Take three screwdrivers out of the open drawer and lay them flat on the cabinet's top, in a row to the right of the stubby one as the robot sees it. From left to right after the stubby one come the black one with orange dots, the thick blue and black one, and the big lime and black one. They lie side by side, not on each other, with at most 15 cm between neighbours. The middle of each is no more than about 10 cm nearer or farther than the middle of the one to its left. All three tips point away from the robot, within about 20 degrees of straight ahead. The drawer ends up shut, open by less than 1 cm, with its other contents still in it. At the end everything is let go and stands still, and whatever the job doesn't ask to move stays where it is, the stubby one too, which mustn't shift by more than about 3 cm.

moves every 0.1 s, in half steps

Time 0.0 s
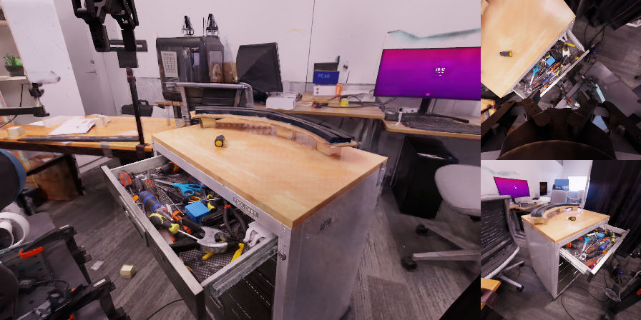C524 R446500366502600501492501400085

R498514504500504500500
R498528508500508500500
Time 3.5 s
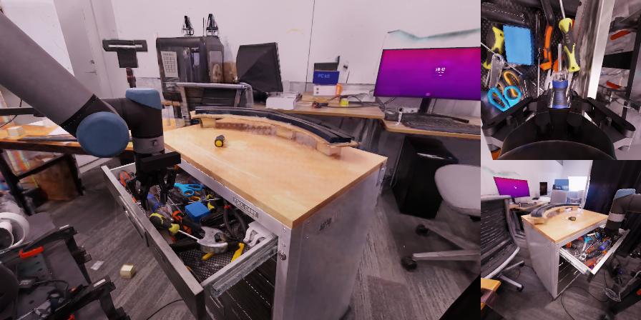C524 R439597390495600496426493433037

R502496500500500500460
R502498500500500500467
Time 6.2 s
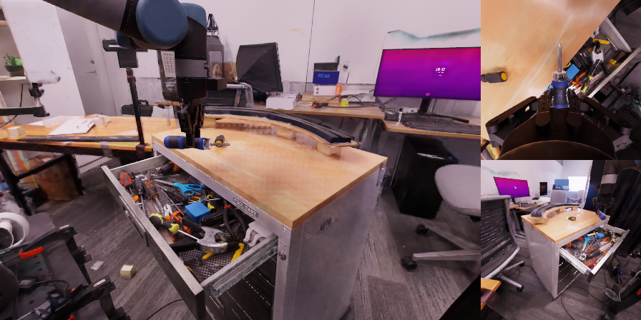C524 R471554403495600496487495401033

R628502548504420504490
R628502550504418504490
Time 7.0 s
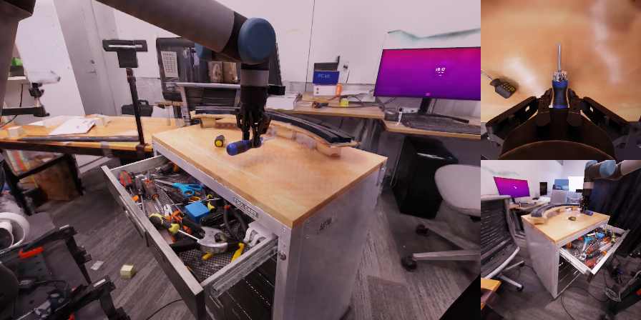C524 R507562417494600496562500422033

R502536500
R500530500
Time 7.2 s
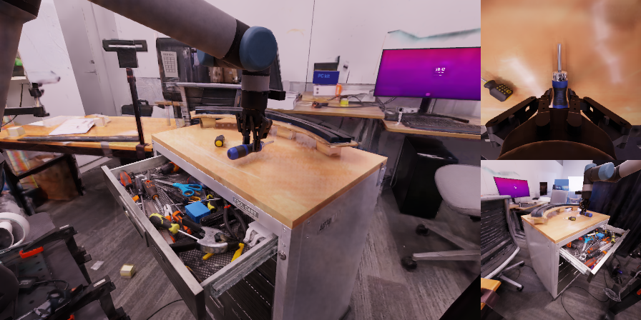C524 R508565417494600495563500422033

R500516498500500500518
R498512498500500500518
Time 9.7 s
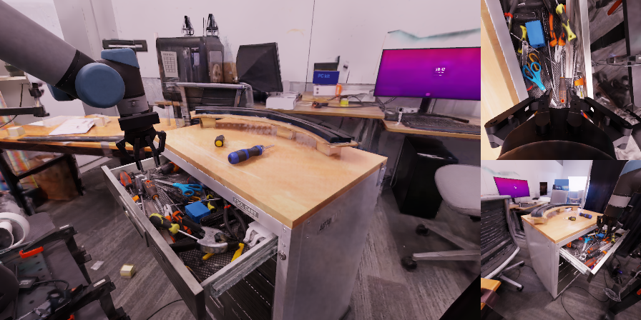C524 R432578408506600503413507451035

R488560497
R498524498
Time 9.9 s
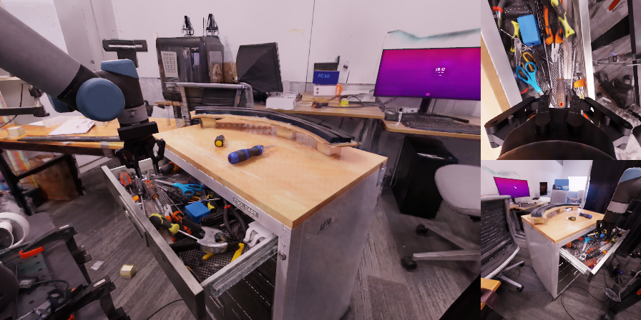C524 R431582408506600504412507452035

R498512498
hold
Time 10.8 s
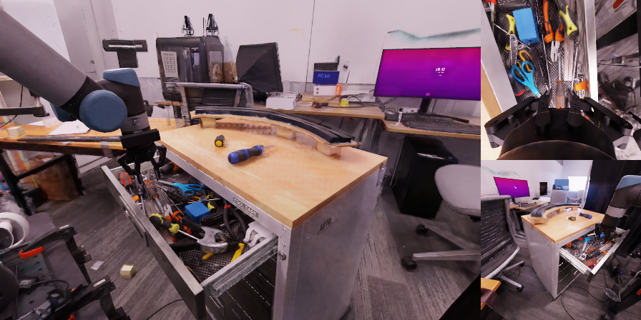C524 R432589408506600504414507449035

R506570502498490500500
R504556500
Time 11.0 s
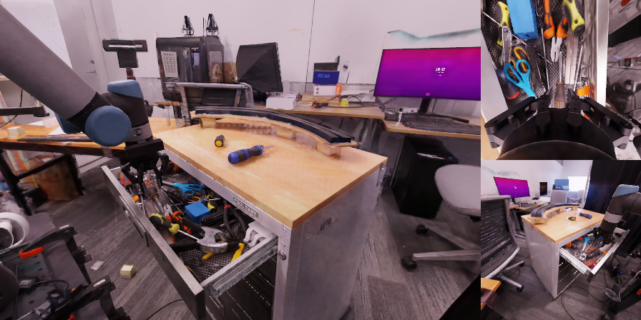C524 R432595408506600503416507447035

R502540500
R502532500
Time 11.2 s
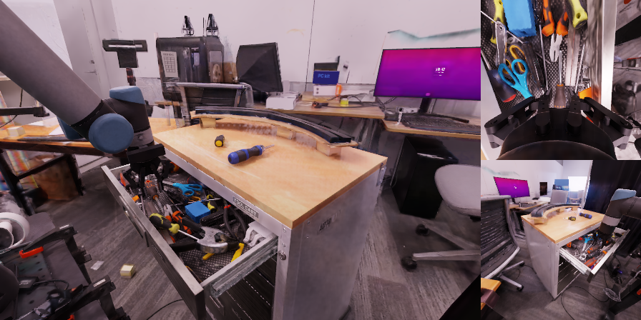C524 R432598408506600503416507446035

R502516500500500500465
R502502500500500500465
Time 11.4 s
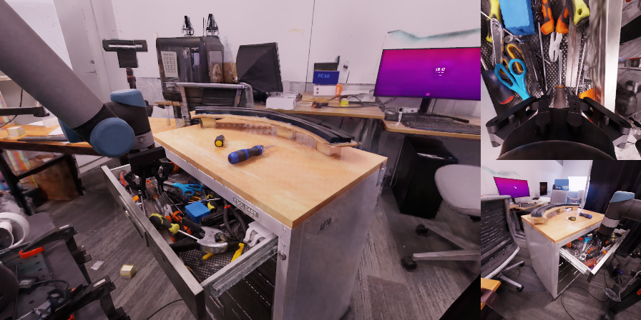C524 R432600408506600503416507446028

R500496498500500500468
R500498500500500500475
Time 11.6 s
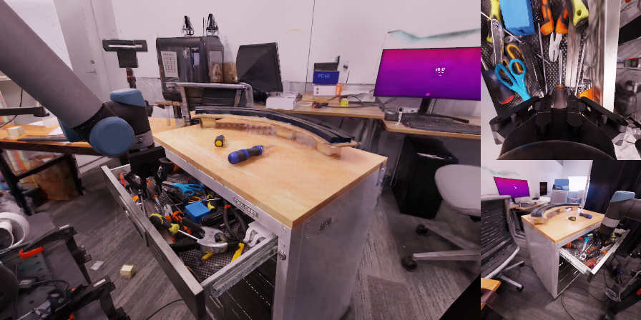C524 R432599408506600503416507446025

R502500500500500500475
R502500502502500500475
R502486500
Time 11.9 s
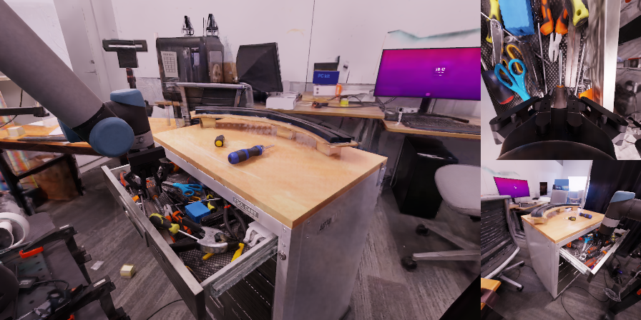C524 R432599408506600503416507446025

R500474500
R504442500500496500490
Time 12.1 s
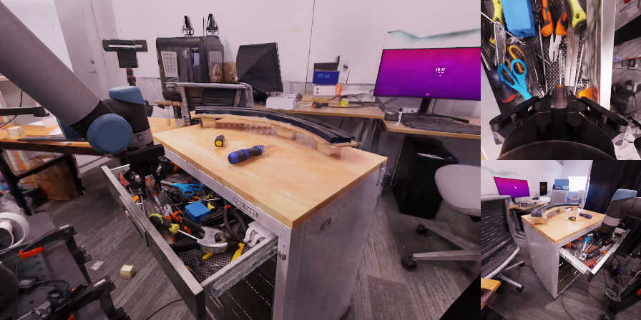C524 R432597408506600503416507446025

R508422504500492500490
R531392513500480498490
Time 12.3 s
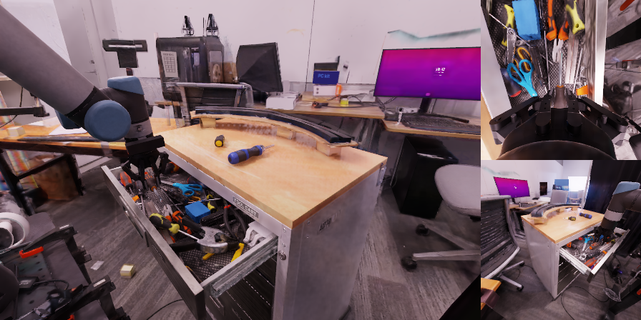C524 R433589408505600503418506444025

R545380518500470498490
R561370523500460498490
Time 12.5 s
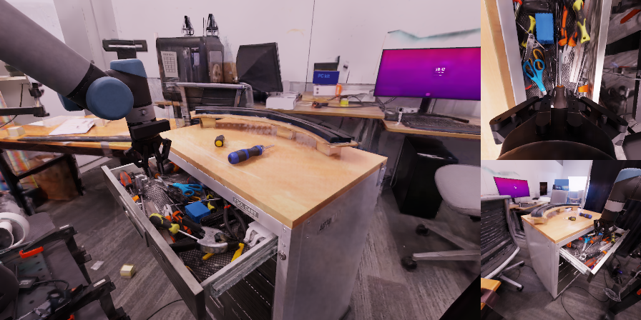C524 R437579410505600504424506435025

R563370525500456498490
R559384523500460498490
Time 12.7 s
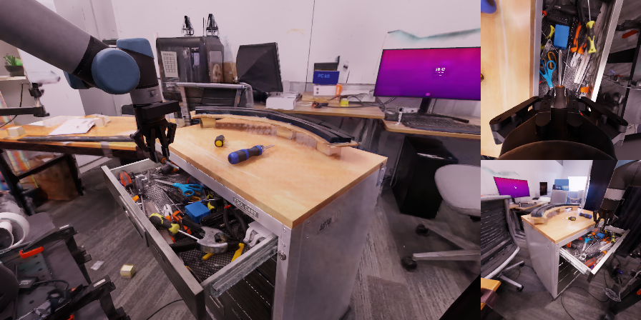C524 R442568412505600504433507426025

R551398520500466498490
R535430512500478500490
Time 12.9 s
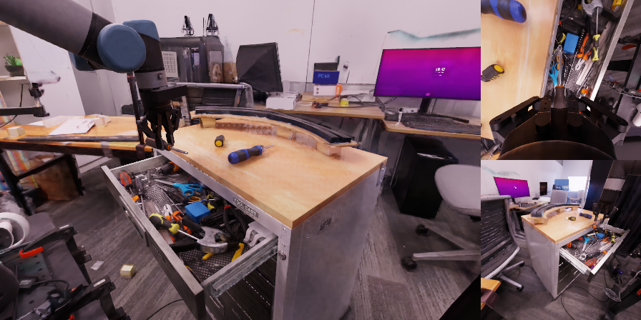C524 R446559413505600504441506419025

R524450509500484500490
R512478505500494500490
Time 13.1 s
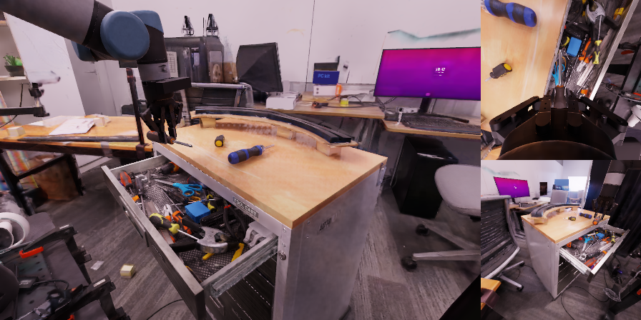C524 R448556414505600504445506417025

R506488504
R502496502
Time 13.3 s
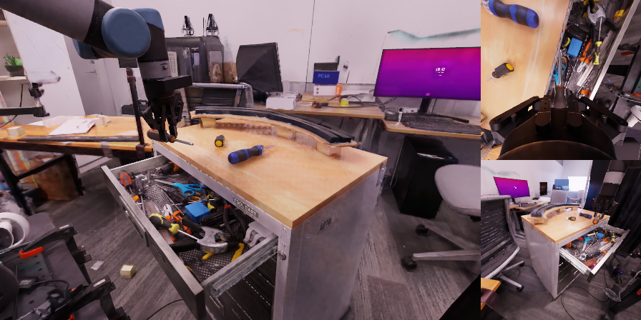C524 R448555414505600504445506417025

R502496500
R502496500
R502496502
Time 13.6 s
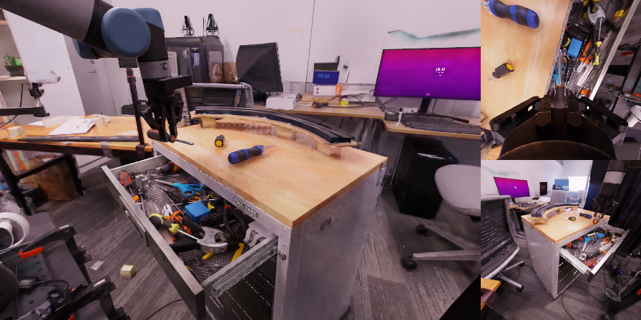C524 R449555414505600504445506417025

hold
hold
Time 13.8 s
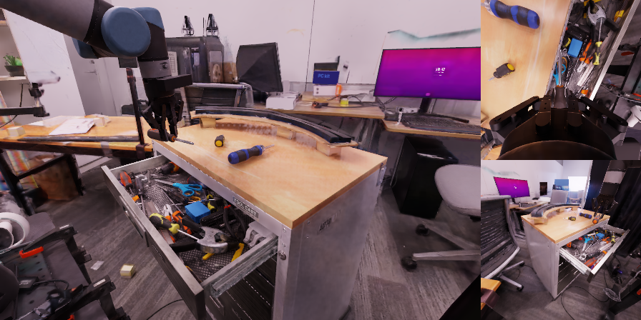C524 R449555414505600504445506417025

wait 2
R510500504500492500490
R520500507500484500490
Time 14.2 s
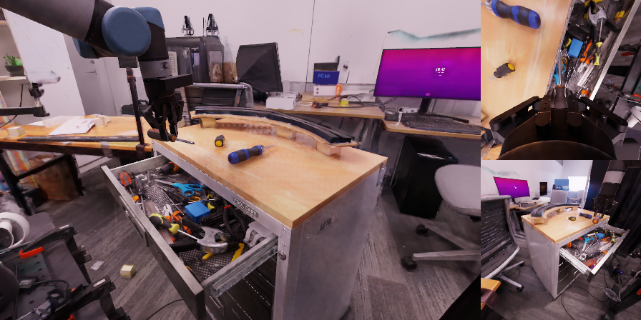C524 R449555415505600505447506416025

R549500518500464498490
R571500527500448498490
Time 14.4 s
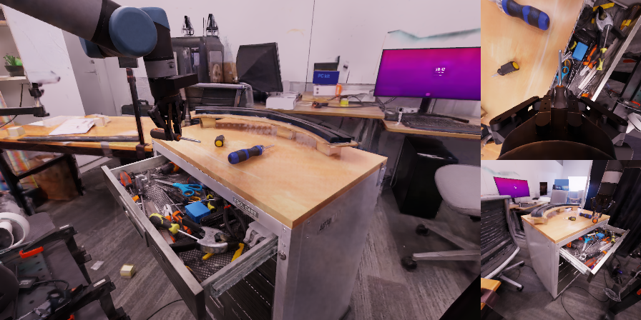C524 R454555416505600505457507410025

R598502538498428498490
R610502543498420498490
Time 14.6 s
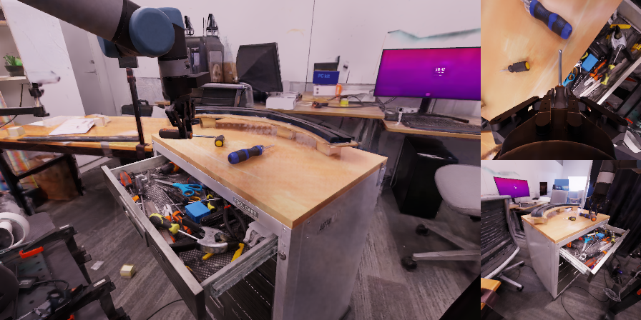C524 R463554420505600506478507403025

R616504545496414498490
R618504545498414498490
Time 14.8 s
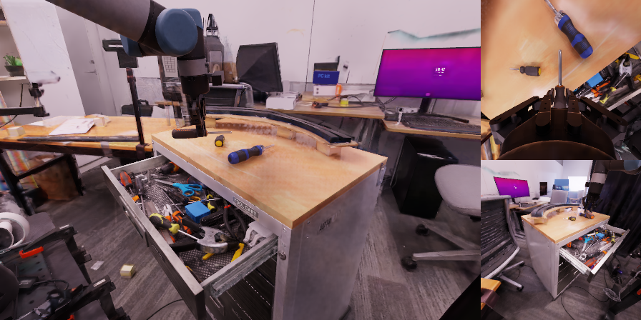C524 R473554424504600506505506400025

R616506543496414498490
R616506543498414498490
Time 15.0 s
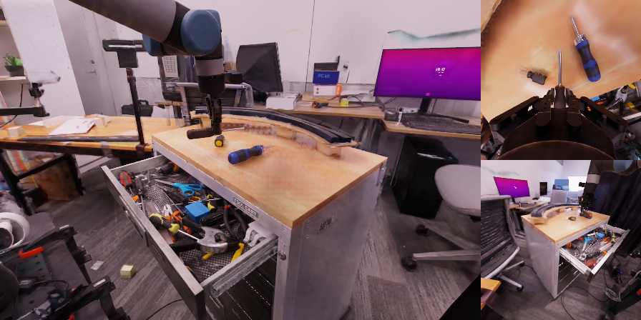C524 R484554428503600506532505405025

R600530538498426500490
R588552532498436500490
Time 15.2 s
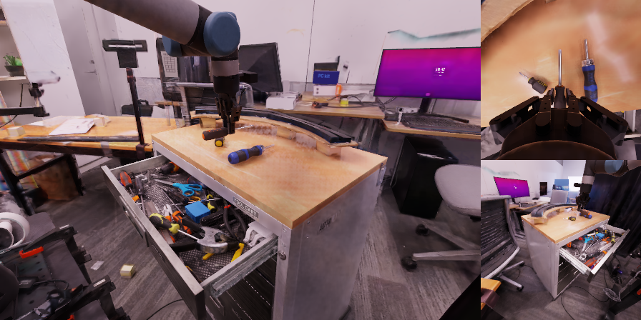C524 R493557431502600506553504415025

R551566520498464500490
R526560509500482500490
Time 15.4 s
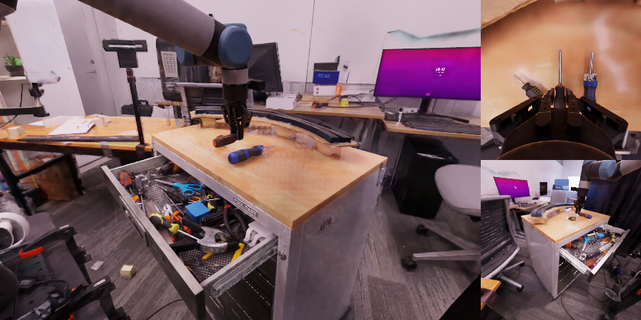C524 R497562433502600506562504422025

R504544500
R502534500
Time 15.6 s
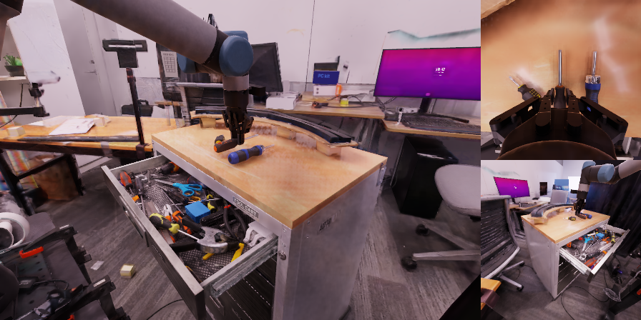C524 R498565433501600506563504422025

R500520500498500500518
R498514498498500500518
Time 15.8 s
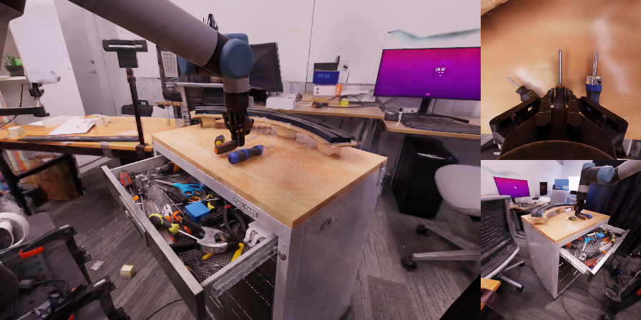C524 R498567433502600506563504422028

R498508498498500500518
R498508498500500502511
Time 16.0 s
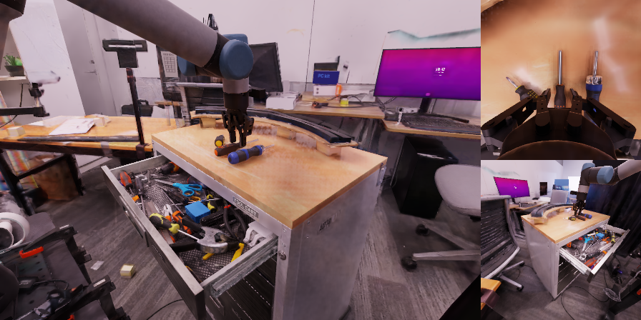C524 R498567433502600506563503422042

R498506500
R498506500
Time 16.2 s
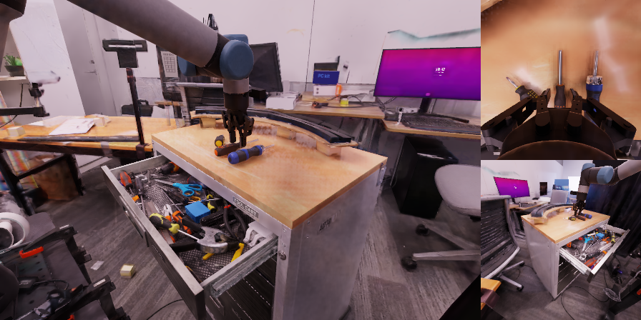C524 R498567433501600506563504422043

R498504500
hold
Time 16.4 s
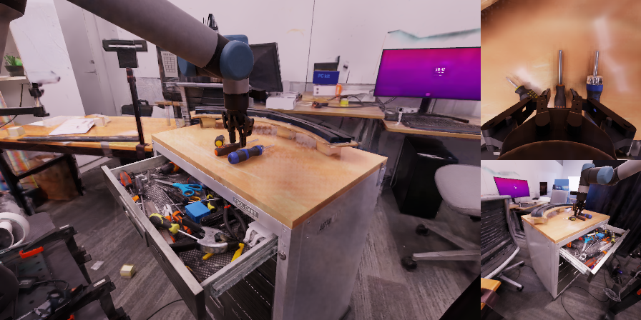C524 R497567433501600506563504422043

R500488498500500500492
R500474498500500500492
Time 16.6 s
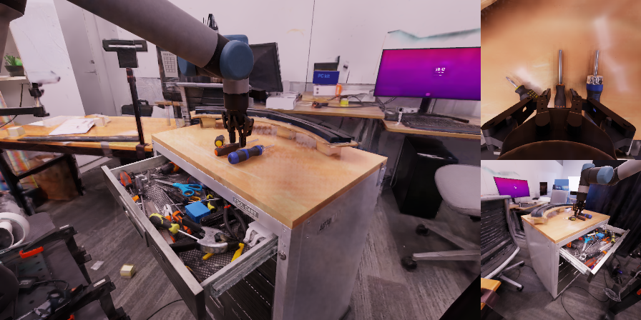C524 R497567433501600506563504422038

R496436490498504500493
R489406482498510500500
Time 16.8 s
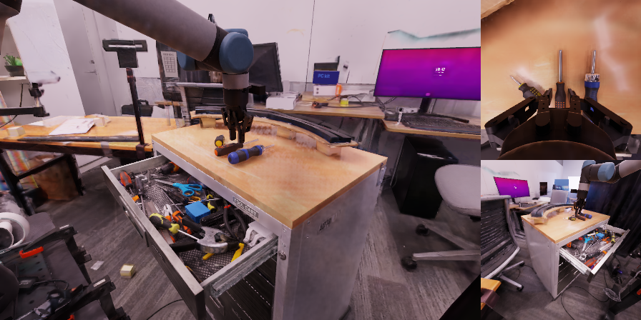C524 R497562432501600505562504421035

R463422438494536500500
R439458399490560500500
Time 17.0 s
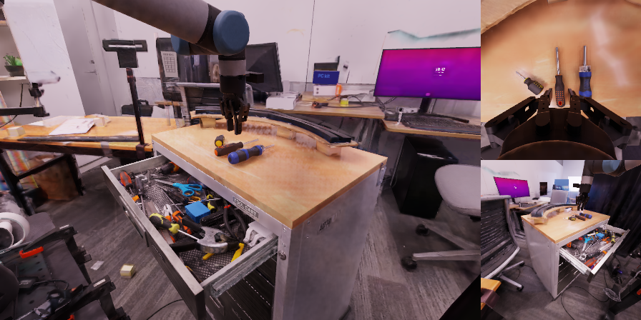C524 R493555426500600503552502415035

R420496367486578501500
R420502367486580501500
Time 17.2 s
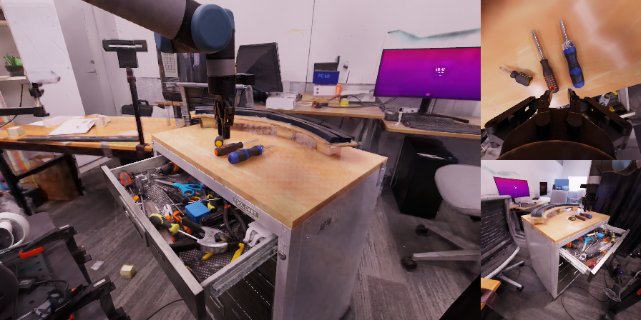C524 R486555415500600498530498405035

R420510365486580501500
R420508365486578501500
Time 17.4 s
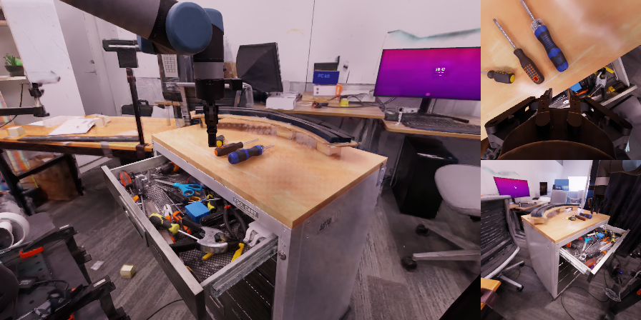C524 R478557403499600494506494400035

R418512366486578501500
R418514368486578501500
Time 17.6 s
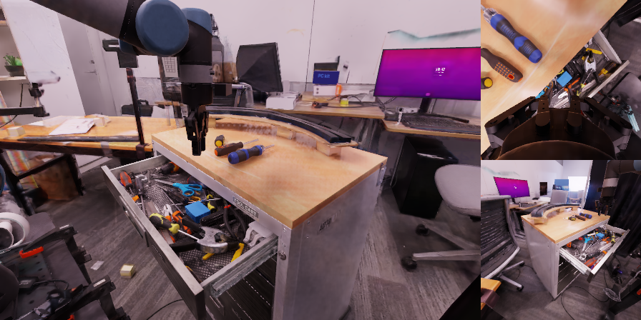C524 R471558391496599490482489402035

R422540375488572501500
R427560385488566501500
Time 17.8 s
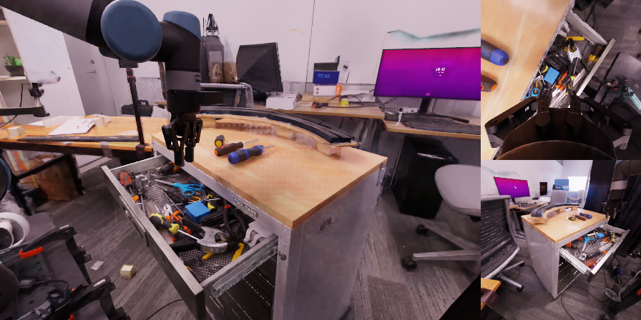C524 R464562380493599487461485409035

R444588416492546500500
R461596442494530500500
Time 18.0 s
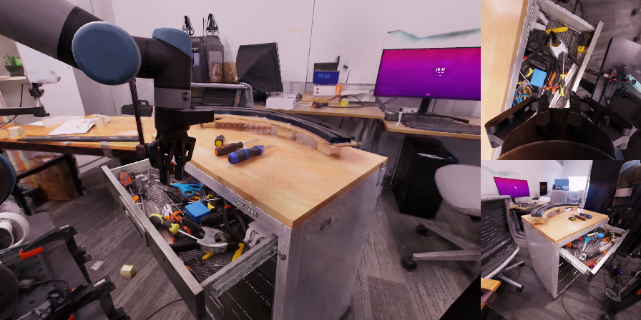C524 R459570372491598485448483416035

R481580473498512500500
R489556484
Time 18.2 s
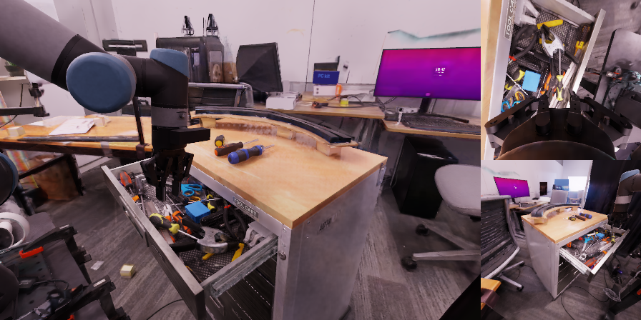C524 R457577370490598485445482418035

R498524496
R500510498
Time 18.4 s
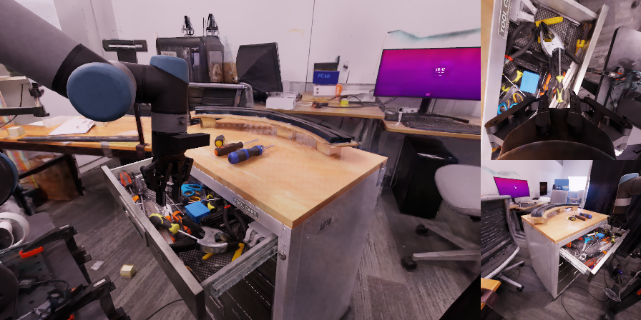C524 R457579370490598485445482418035

hold
hold
R502512498
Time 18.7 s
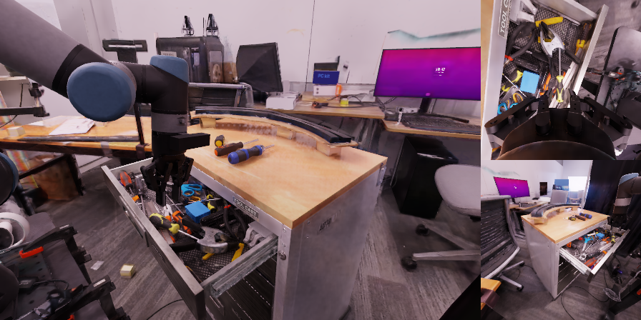C524 R457579370490598485445482418035

R500522496502498500500
R498550492
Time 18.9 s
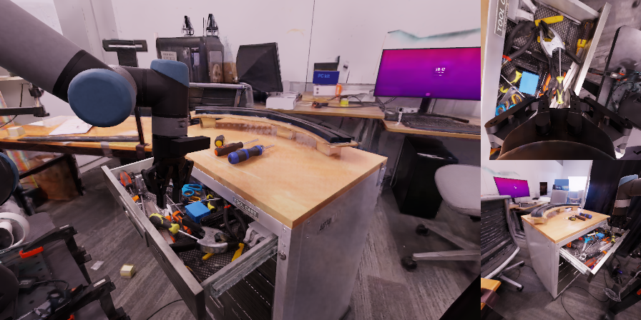C524 R457582369490598485445482418035

R496566490502496500500
R496568490
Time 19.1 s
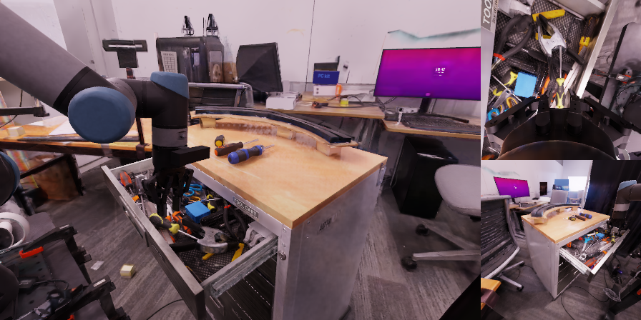C524 R456588368490599486446483418035

R496554492
R498538494
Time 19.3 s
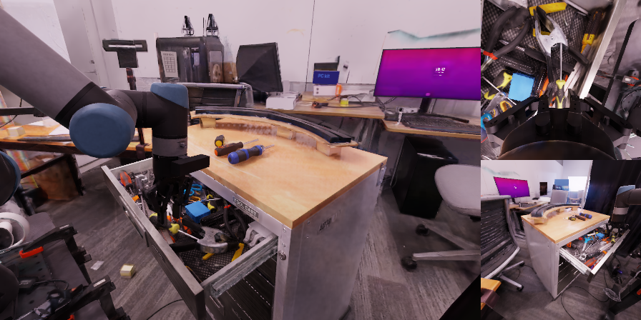C524 R456593368490599486446483417035

R498530494
R500514496500500500465
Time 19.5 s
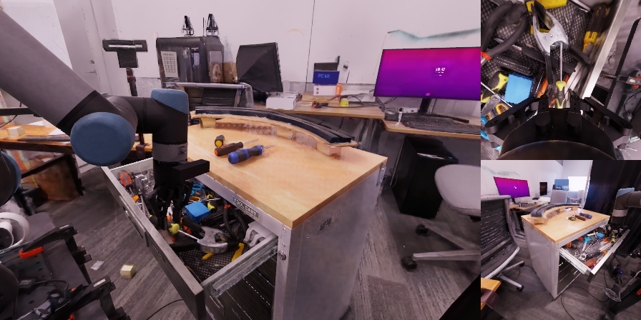C524 R456595368490599486446483417033

R500502498500500500465
R500496500500500500468
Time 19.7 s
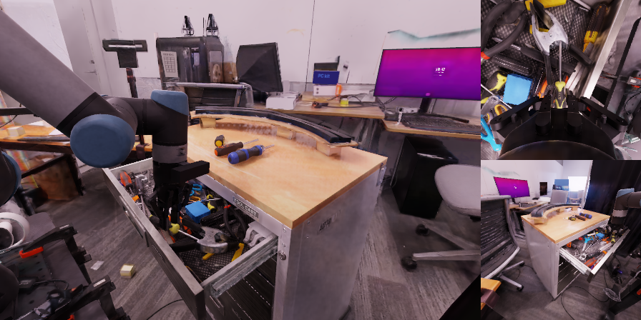C524 R456595367490599486446483417023

R500496500500500500476
R502498500500500498476
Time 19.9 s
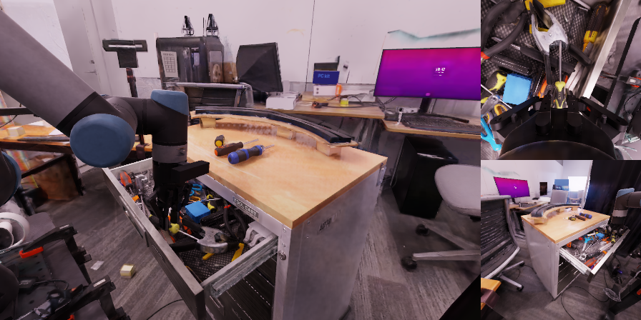C524 R456595367490599486446483417023

R502498500500500498476
hold
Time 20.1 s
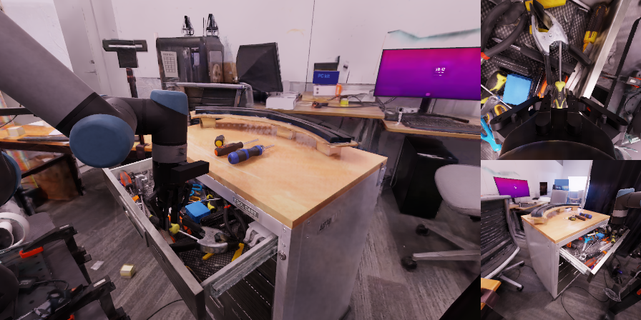C524 R456595367491599486446483417023

hold
R496492510504504506490
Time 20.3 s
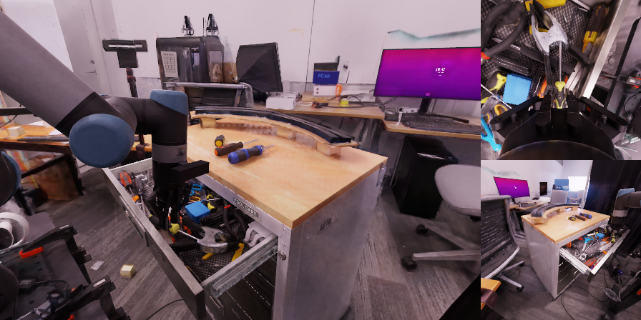C524 R456595367490599486446483417023

R491486518508508510490
R483470529513512517490
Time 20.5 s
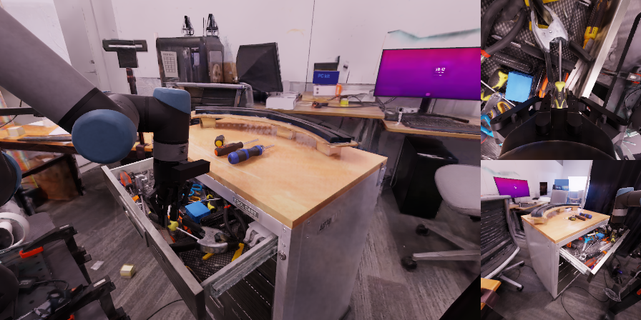C524 R454594369486598489445483418023

R479462533513514519490
R499426530511506514490
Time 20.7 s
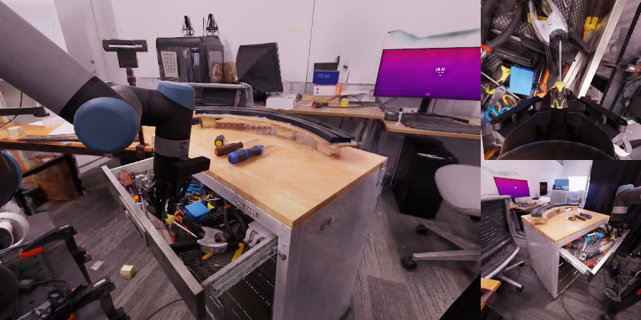C524 R452590372479598493443482420023

R517400521506496504490
R553374514504476498490
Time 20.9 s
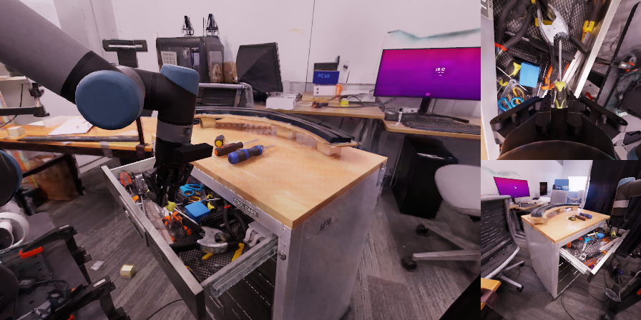C524 R455580374479598495445483418023

R573370511502464496490
R583378510502458496490
